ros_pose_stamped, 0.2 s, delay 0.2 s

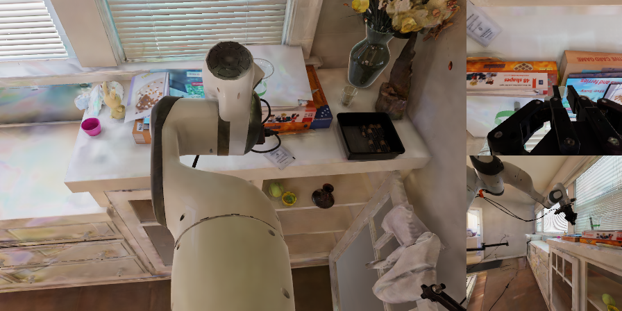R 757 -165 569, 48 -12 -87, 25 97 0, 17. Camera 229 1 1135, 56 -21 -80, -33 -94 1
pose: {position: {x: 0.7568, y: -0.1647, z: 0.5689}, orientation: {x: 0.122, y: 0.958, z: -0.032, w: 0.256}}
gripper: {position: 0.0173}

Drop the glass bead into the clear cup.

pose: {position: {x: 0.7904, y: -0.2367, z: 0.6315}, orientation: {x: 0.135, y: 0.939, z: -0.045, w: 0.313}}
gripper: {position: 0.0000}
